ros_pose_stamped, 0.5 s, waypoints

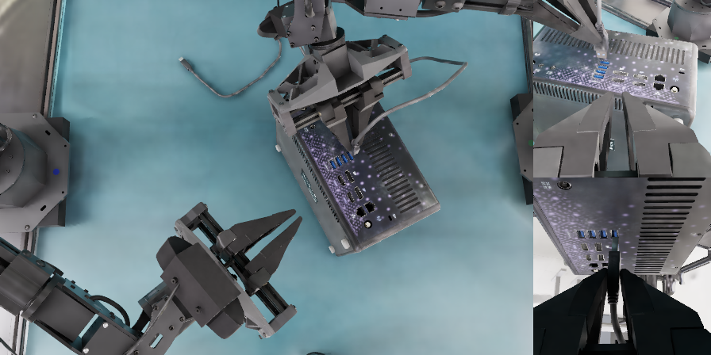R -32 -66 252, -56 -25 -79, 42 -91 -1, 7. L -128 13 274, 61 -75 -25, -78 -63 1, 5. Camera -185 24 793, 20 2 -98, -4 -100 -3
right_pose: {position: {x: -0.0315, y: -0.0661, z: 0.2521}, orientation: {x: 0.923, y: 0.205, z: -0.318, w: 0.067}}
right_gripper: {position: 0.0067}
left_pose: {position: {x: -0.1283, y: 0.0127, z: 0.2736}, orientation: {x: 0.717, y: -0.337, z: 0.549, w: 0.266}}
left_gripper: {position: 0.0054}

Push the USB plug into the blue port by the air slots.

right_pose: {position: {x: -0.0343, y: -0.0666, z: 0.2481}, orientation: {x: 0.922, y: 0.207, z: -0.321, w: 0.064}}
right_gripper: {position: 0.0000}
left_pose: {position: {x: -0.1284, y: 0.0130, z: 0.2742}, orientation: {x: 0.717, y: -0.336, z: 0.549, w: 0.266}}
left_gripper: {position: 0.0055}
